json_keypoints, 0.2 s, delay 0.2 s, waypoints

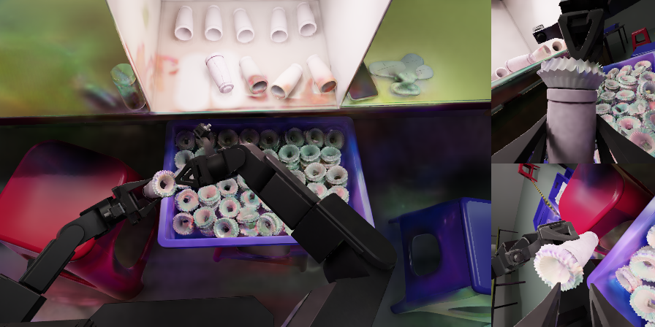R 430 -67 -19, -6 85 -53, 42 -46 -78, 30. L 426 4 -62, 45 -89 12, -79 -45 -42, 47. Camera 107 -176 750, 42 -5 -91, -5 -100 3
{"right": {"points": [436.4, -168.2, 44.4, 419.2, -55.2, 0.1, 440.1, -78.2, -38.7]}, "left": {"points": [372.4, 110.4, -76.2, 399.8, -11.2, -76.2, 452.8, 19.3, -48.3]}}

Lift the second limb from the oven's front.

{"right": {"points": [453.0, -217.5, 102.8, 463.6, -107.8, 41.8, 500.1, -160.8, 0.7]}, "left": {"points": [367.0, 151.7, -2.3, 438.4, 55.2, -13.0, 455.0, 69.4, -7.4]}}
